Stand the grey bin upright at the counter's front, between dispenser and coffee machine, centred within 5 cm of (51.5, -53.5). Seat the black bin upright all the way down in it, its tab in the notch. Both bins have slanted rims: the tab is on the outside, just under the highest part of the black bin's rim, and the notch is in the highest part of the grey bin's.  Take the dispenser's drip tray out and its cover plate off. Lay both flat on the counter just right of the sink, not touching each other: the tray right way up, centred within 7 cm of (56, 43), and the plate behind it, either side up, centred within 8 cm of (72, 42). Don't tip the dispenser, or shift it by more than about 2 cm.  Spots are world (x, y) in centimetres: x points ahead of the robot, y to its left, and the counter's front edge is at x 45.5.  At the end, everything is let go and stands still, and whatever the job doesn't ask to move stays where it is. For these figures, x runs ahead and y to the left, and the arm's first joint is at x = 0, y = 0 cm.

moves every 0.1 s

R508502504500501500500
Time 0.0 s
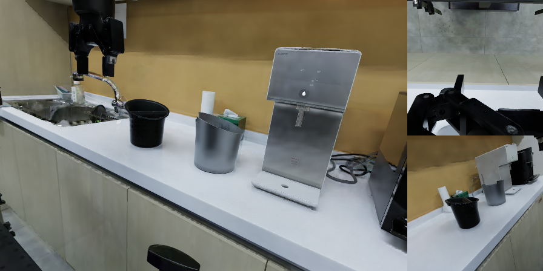C517 R444512364502600494416505555088e374432272

R516504508500503500500
R535509518502509501460
R553512527502516502460
R569515534504526504460
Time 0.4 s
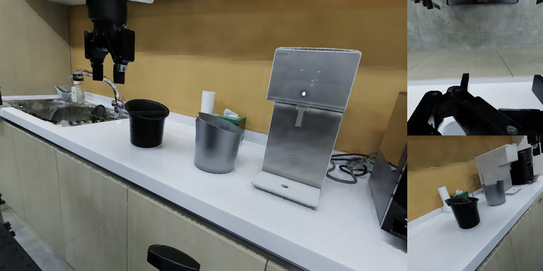C517 R452514369501600496421503562072e378429278

R578518540504534505467
R580519543506540506476
R579519544506543506485
R577518544507544505494
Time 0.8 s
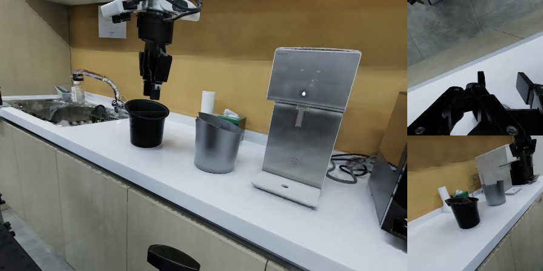C517 R473520380497600504450495586044e392424296

R576517543508544504500
R577516543508544502500
R578516542508544501500
R575515541507539500500
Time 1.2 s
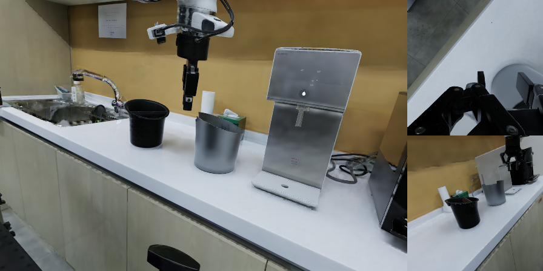C517 R493525391499599513491487599044e405424311

R572515539507534500500
R563513534505525500500
R555511529504519500500
R543507523503513500500
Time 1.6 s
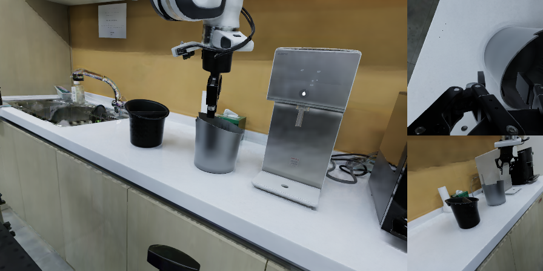C517 R509530400503598517515482597044e416428321

R535504519502509500500
R523501513502506501500
R516498508502504501500
R510497504501503501500
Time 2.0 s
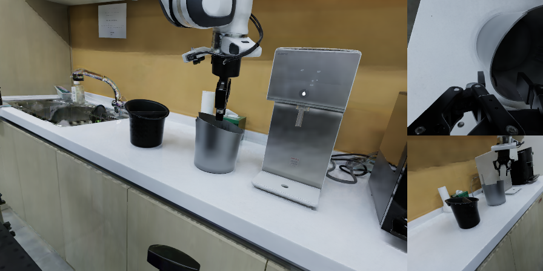C517 R515532404504598518519482596044e420430325

R507496502501503501500
R505496502
R504497501
R503498500
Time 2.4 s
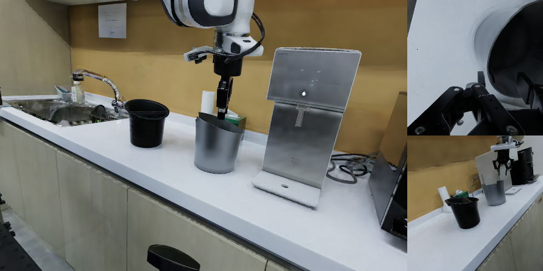C517 R517531404505598519520481596044e421430326

hold
hold
hold
hold
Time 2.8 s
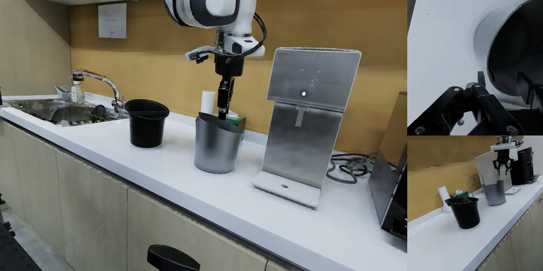C517 R517531404504598519522481596044e421431326

hold
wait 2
R494506501
R489512503
R486521504
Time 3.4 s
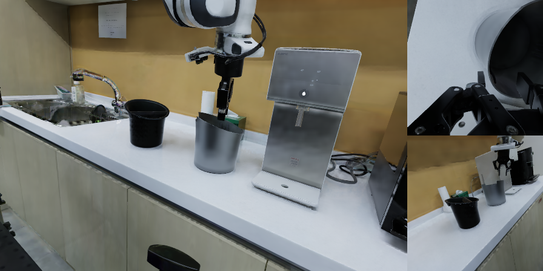C517 R516532404503598518522482596044e421431326

R484528505
R489532505
R493533504501500497500
R497529503501500497500
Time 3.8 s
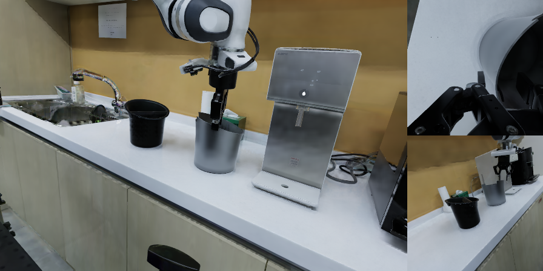C517 R513539405501598517522483596044e422431328

R498524502502500497500
R499515503502500497460
R499508503502499497460
R499503503502498496460
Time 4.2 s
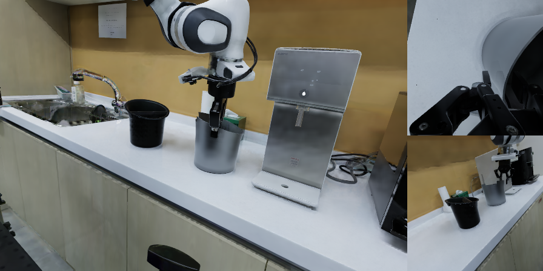C517 R513545405501599517524483596033e424433329

R498501503502498496468
R498501502502498497477
R497501502501498497486
R497501501501498497495
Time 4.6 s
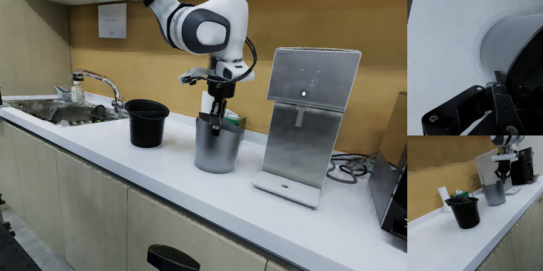C517 R513545405503598518523482596005e424433329

R497501500501498498495
R496501499500499499495
R496501498
R497501498
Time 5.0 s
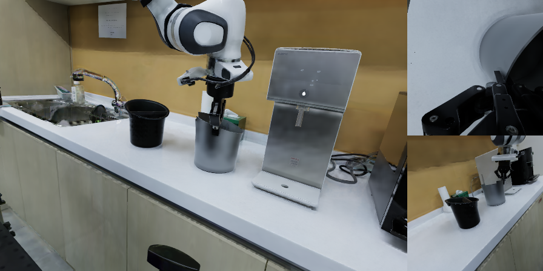C517 R513545406505598519522480596005e423432329

R497501499
R498501499
R498501499
R499501499
R499501499
R499501499
R499491499
R499480499
R499473499
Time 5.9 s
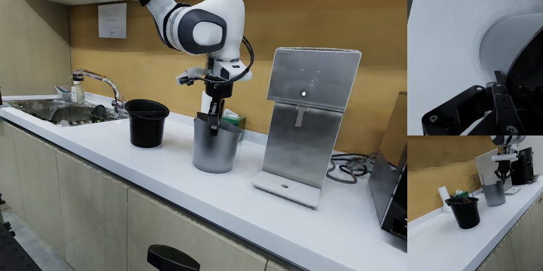C517 R512545405504598519522481596005e423432329

R501466499
R505467499
R507471500
R509475501
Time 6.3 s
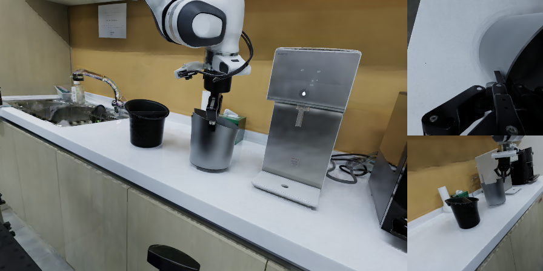C517 R510542405502598518520482596005e421431327

R510479501
R510481501
R510481501
R509482501
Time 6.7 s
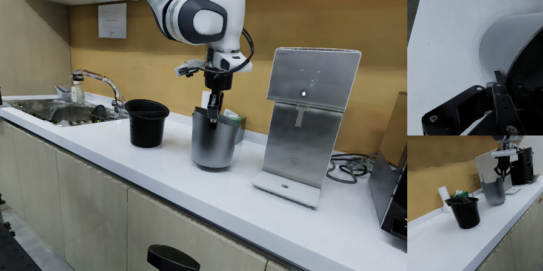C517 R511540405503598518521481596005e421431327

R507486501
R504492500
R501498500
R500503500
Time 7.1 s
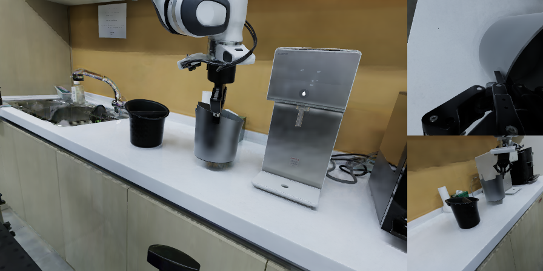C517 R513536405504598519522481596005e420430326

R500504500
R500504501
R500503501
R500503501
R500503501
R500503501
R500502501
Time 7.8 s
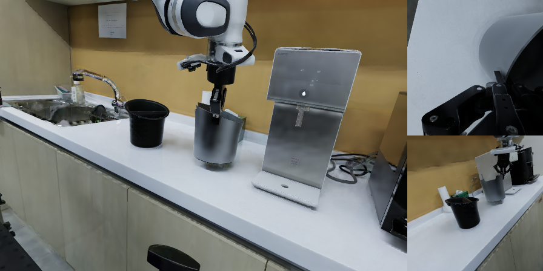C517 R512537405504598518522481596005e420430326

hold
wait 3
R500498492
R499496483
R496492462501502499495
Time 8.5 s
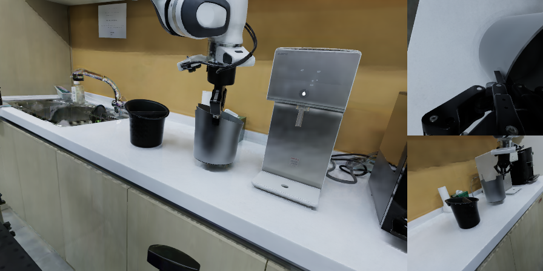C517 R512537405504598518522482596005e420430326

R494487443501504499495
R492482424501507499495
R490479414501508499495
R491478410502511499495
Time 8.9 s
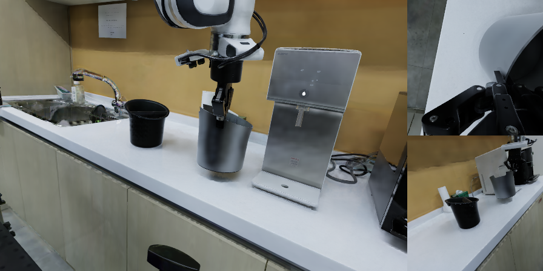C517 R514534384505598516532483593005e415427317

R491479410502513499495
R495480412502515499495
R499482414502518499495
R509484418501521500495
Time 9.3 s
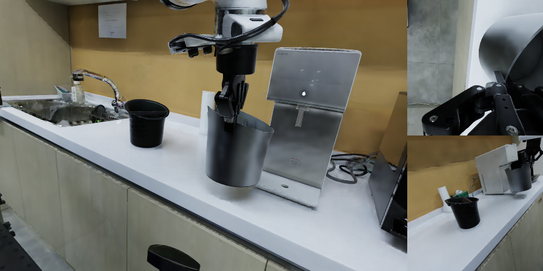C517 R517529357509598516547481586005e407424306

R517486422501523500495
R531489430501524500495
R542492436501525500495
R558497450500525500495
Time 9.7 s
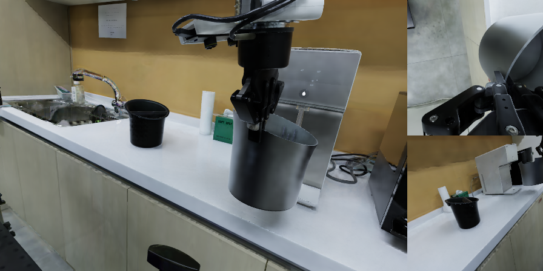C517 R524527337513598515564480574005e406424302

R572502461500525501495
R581510478500523501495
R585517490500521502495
R579521501500517502495
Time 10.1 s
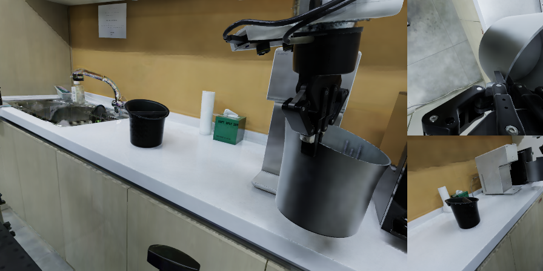C517 R543527327517598511580480556005e419427309

R572523507501513502495
R555523509501509502495
R542522507502506502495
R526525505502504501495
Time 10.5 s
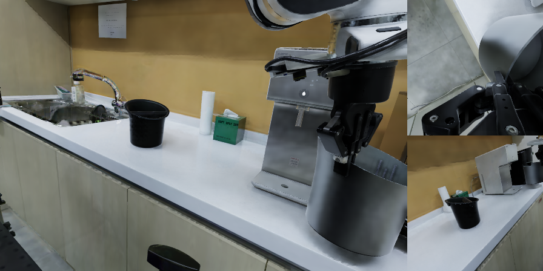C517 R561535329518598507586481547005e435435318

R515528503503502501495
R509526501503501501495
R509522501503501499495
R509516501503500498495
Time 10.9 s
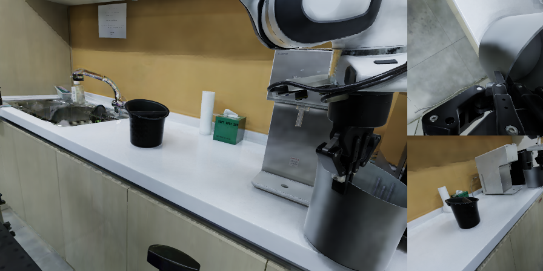C517 R562543329515599506587484546005e439438320

R509513502503500498495
R507508502503499498495
R505507501503499499495
R505507500503499499535
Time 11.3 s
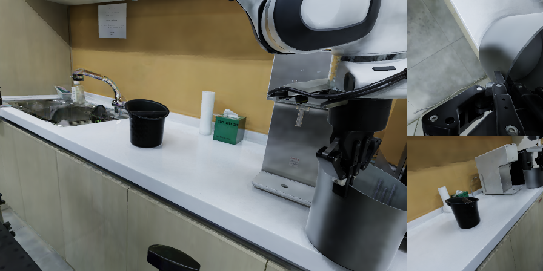C517 R563544330516598507588482545006e440438320

R505507500502499499535
R505507500502499499533
R503508501502498500524
R502508500502498500516
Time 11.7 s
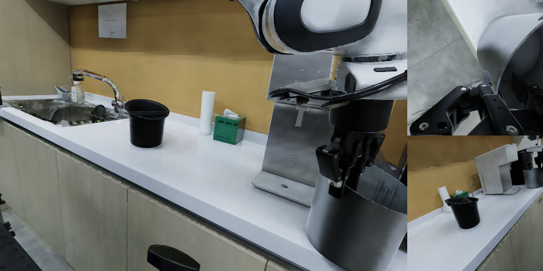C517 R563544330517598508588481544032e440439320

R502507499501499500508
R502505499
R501502500
hold
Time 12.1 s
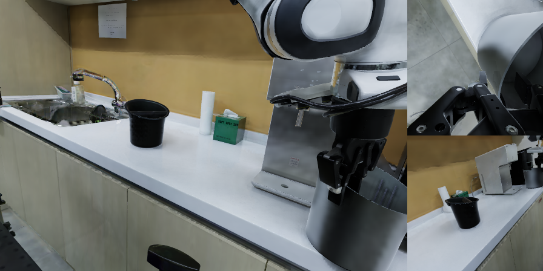C517 R564546330517598509587481545040e441439320

hold
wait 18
R498490500
R498481500
R497468501
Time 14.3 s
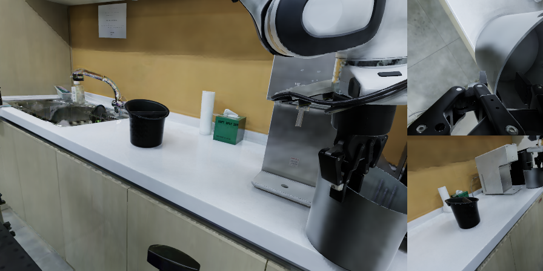C517 R564544330518598509587480545040e441439320

R496458502500499501500
R487454510499497502500
R478455518497495502500
R464461534496492502511
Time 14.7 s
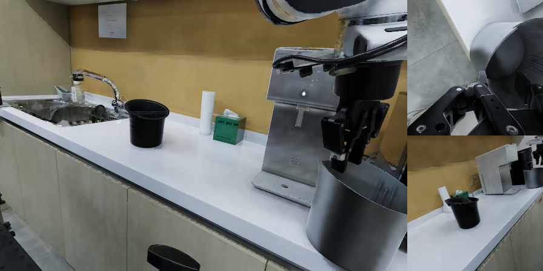C517 R562531334518598511585479549041e435435318

R452467546496490502511
R441477554495486503510
R435483557495484503500
R433489558494481502500
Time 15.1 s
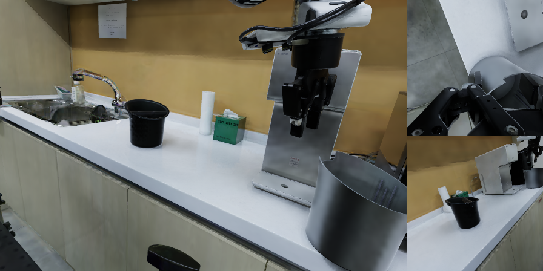C517 R548524351515598511576481562051e425430317

R433492557494479501500
R433495556494476501500
R434497555493475500500
R436499554493472500500
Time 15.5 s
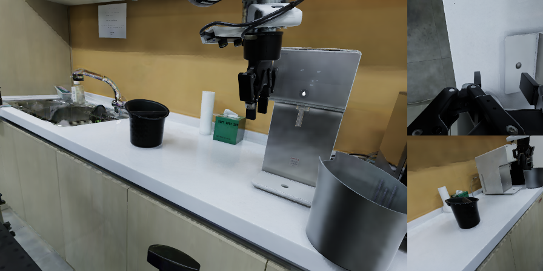C517 R532522369513599511562484577052e417427315

R438501553492470499500
R440503553492468498500
R442504553492468498500
R443505553493468497500
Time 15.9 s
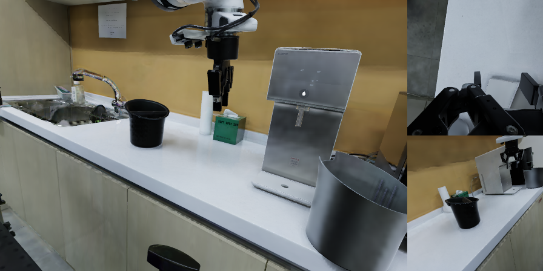C517 R510523391510599509531488594052e411425316

R445506554493468497500
R447506554493468496500
R449506555494468495500
R451507557494469495500
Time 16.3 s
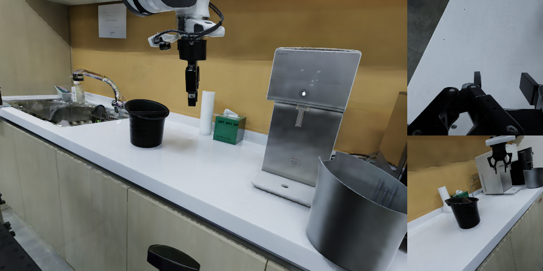C517 R492525409510599508500492600052e408425318

R453508559495470494500
R455509561495472494500
R458509565496474494500
R460508568497476494500
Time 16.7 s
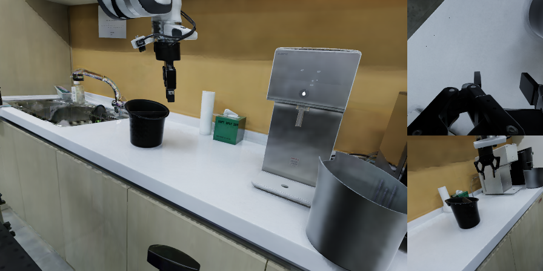C517 R473527426511599508472496596052e407426323

R461508570497478494500
R464507567498481495500
R467507564498484495500
R474506555498488496500
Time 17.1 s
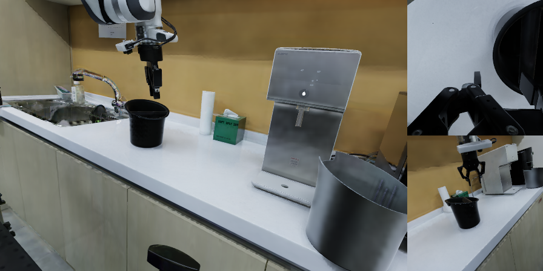C517 R458528443512599509454497589052e407429331

R480505548498492496500
R488504537498495497500
R492504529498498497500
R499503518498500498500
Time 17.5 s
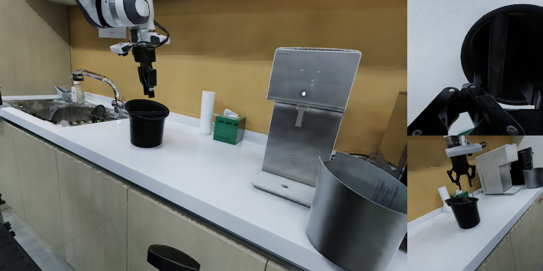C517 R452529453513599511448497585052e408431336

R502502511498501498500
R504501506497501498500
R504501505497501498500
R504501504497501498500
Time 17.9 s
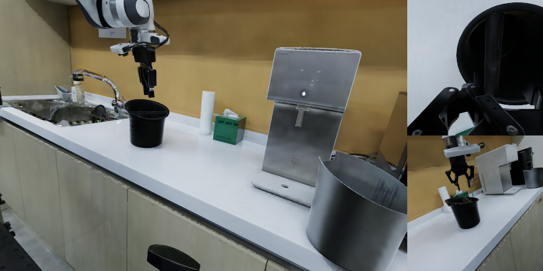C517 R452529455513599511448498585052e409432338

R504501504498501498500
R503502504498502498500
R502502503
R501501502
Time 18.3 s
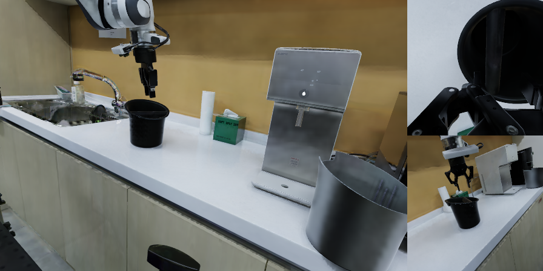C517 R453529455515599509449500586052e409432339

hold
hold
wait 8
R499508499500499500500
R499516499
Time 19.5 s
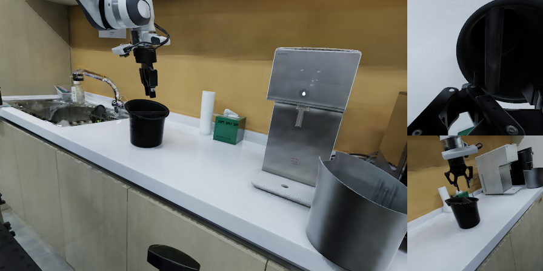C517 R453530456515599508449501586052e409433340

R499529500500496500500
R500539502501495500500
R501542505502495500500
R502541505502495500500
